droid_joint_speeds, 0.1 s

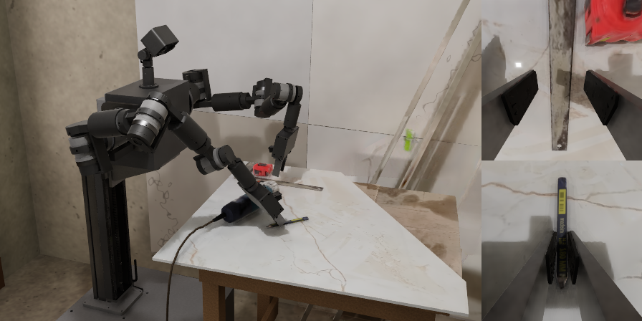R joints 15 74 126 89 69 -9 -128, 521 -150 29, 42 41 -81, 70 -71 0, 12. L joints -9 92 147 50 94 127 123, 419 187 62, -21 0 -98, 0 100 0, 53. Camera 946 -1679 806, -32 88 -34, 94 34 0

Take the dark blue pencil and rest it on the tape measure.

[0.04, -0.03, 0.13, 0.03, 0.48, -0.14, -0.52, 1.00, -0.12, 0.05, -0.11, -0.22, 0.00, 0.04, -0.35, 0.56]
